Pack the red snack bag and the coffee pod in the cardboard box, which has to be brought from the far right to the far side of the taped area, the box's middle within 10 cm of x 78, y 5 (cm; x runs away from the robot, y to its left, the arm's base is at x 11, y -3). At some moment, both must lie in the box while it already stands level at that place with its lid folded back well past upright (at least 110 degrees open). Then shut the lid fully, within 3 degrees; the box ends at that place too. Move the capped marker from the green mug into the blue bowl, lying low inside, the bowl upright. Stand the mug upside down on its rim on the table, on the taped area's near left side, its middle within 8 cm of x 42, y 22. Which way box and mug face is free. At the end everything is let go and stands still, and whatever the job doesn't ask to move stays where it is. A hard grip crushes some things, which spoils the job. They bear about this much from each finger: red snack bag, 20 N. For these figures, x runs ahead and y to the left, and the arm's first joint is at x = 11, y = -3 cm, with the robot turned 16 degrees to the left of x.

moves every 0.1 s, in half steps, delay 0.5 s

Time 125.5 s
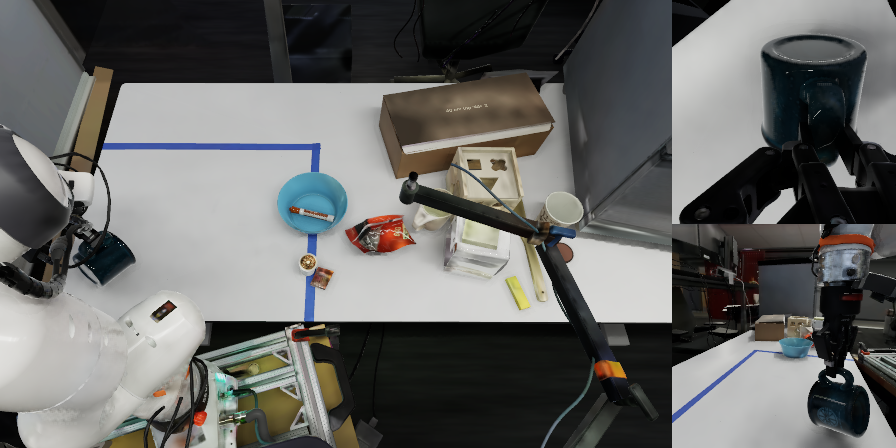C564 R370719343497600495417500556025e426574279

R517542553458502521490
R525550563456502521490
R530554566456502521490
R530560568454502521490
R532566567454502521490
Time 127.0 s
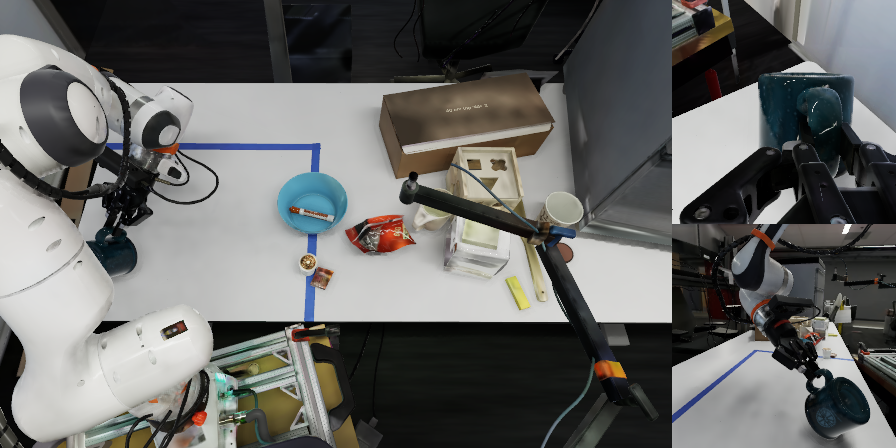C564 R376726353449550430418495557025e413600323

R513564499489496493529
R511550496492498492520
R515542497492498490511
R520542494492500490500
R520540492490500490500
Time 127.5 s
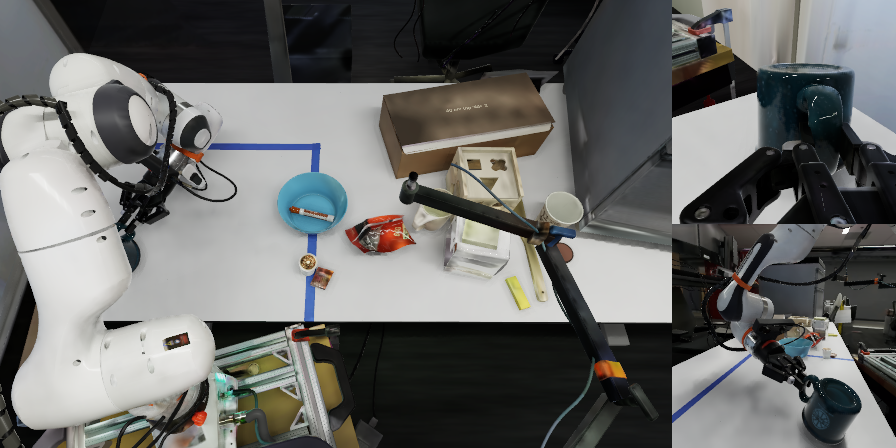C564 R378733358444528422418495557029e416620338

R518534494492500490500
R513522495494498492500
R506508499497498495500
hold
R498490502
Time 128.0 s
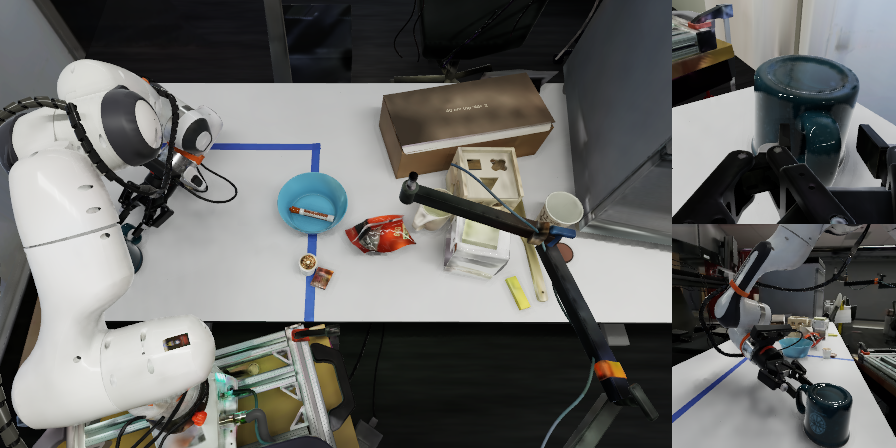C564 R377737358444527421418495557053e415625340

R498490500
R505468505
R510446510
R514426518504500499500
R518414522507502495500
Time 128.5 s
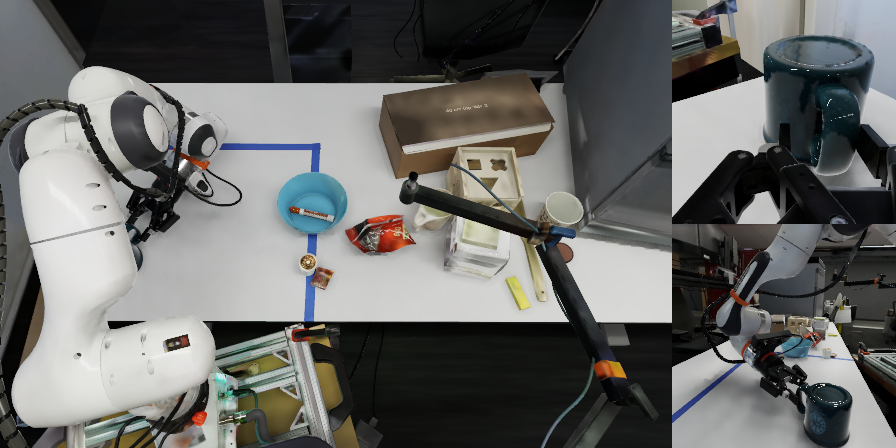C564 R379742358446526420418501557053e416628342

R518408520514502491500
R515408514519502488500
R514408503526502483487
R509410496531502480487
R506414491536502477490
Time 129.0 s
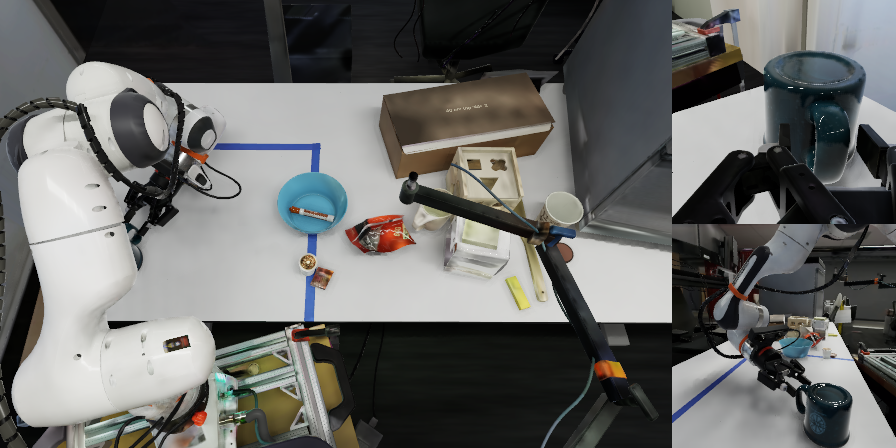C564 R380736360446526420417501556053e417625341

R505416487538502476500
R505416485540504476500
R507418485540504476500
R507418485540504476500
R509418486540504478500
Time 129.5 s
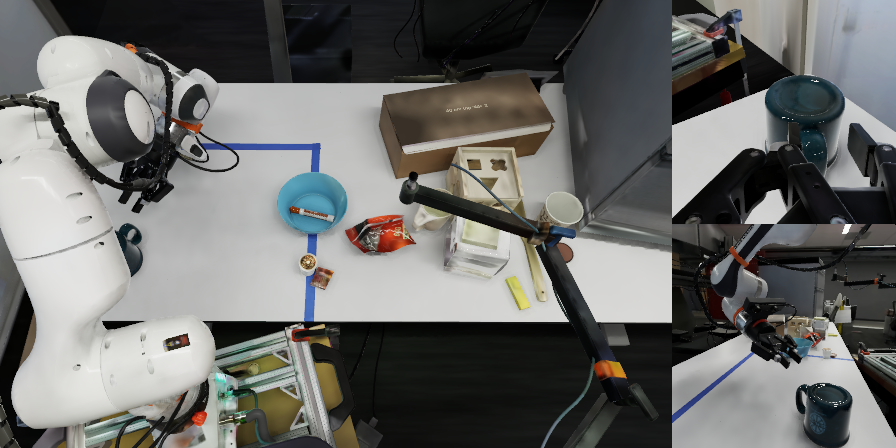C564 R383720367450540423417501555040e418611333

R506444481528504486500
R503470476518504494500
R503496476511504498500
R504512480506504499500
R504516484
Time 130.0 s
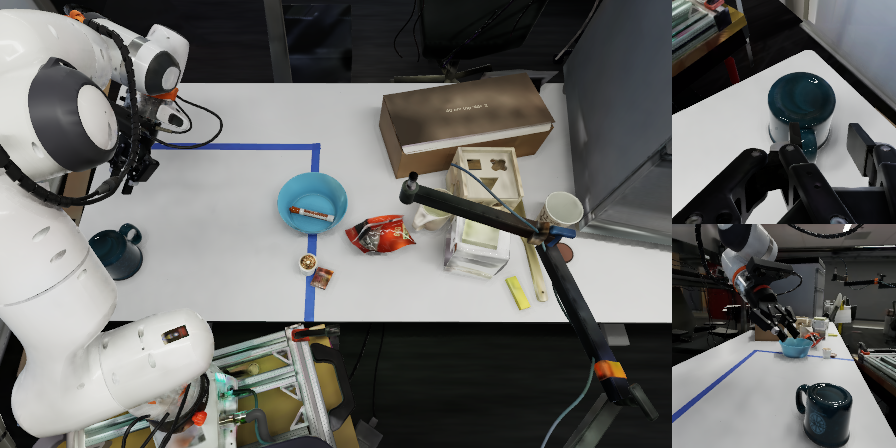C564 R385704369459564435416502555040e418593317

R501512486
R498504489
R495496493
R497494497
R498494500
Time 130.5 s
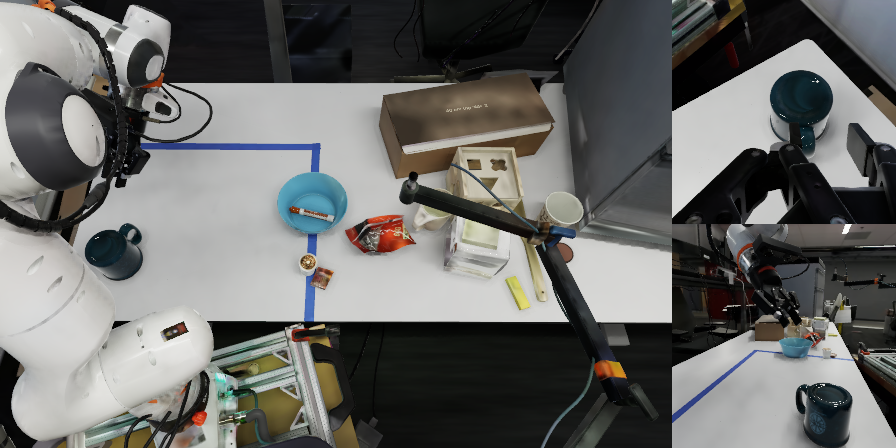C564 R385698368462571441417502556040e421585308

hold
hold
R498502502
R497504503
R497502503
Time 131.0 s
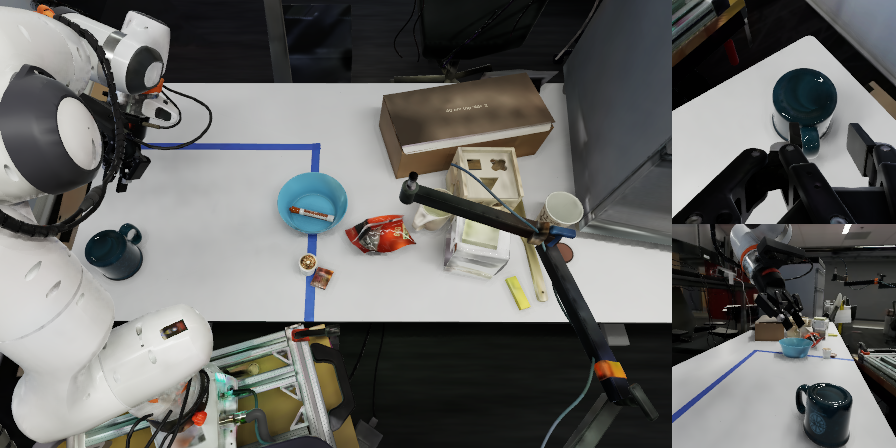C564 R385699367462572442418502557040e421584306

R497502503
R497502503
R497504503
R500504502
R500504502
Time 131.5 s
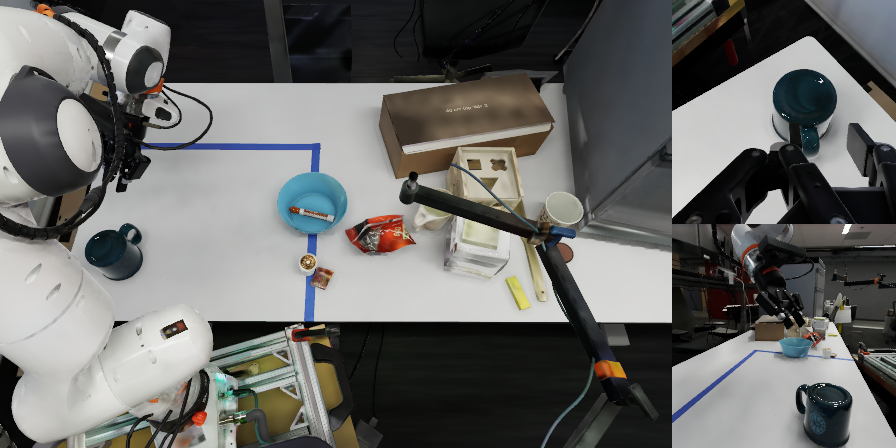C564 R386698366461572443418501557040e421584305

R500504502
R507506506e498504508
R528514514500502490500e502504509
R561526530504508480500e508506512
R604536546507512467500e513506513
R647544558509518451500e521506515
R682548567511524441500e525506516
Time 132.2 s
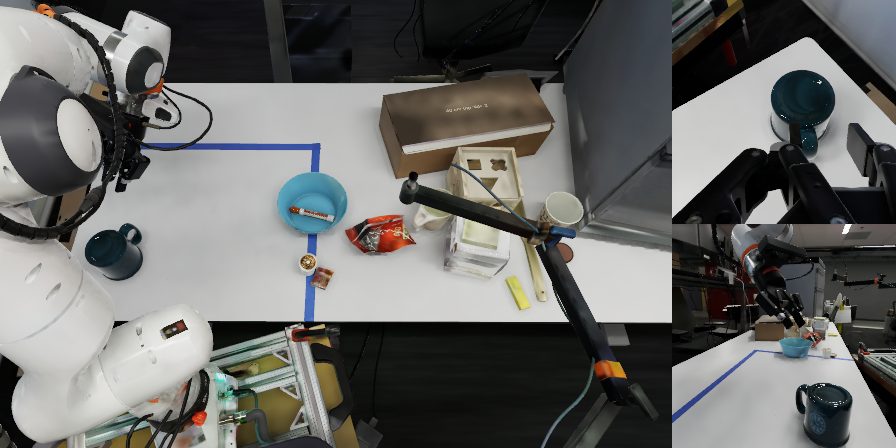C564 R385698366461572443418500557040e421584306

R710546576515528434500e531506517
R733542583520530429500e535508518
R751534585523532423500e539510519
R764524586528534422500e543510520
R768512585532534423500e547512519
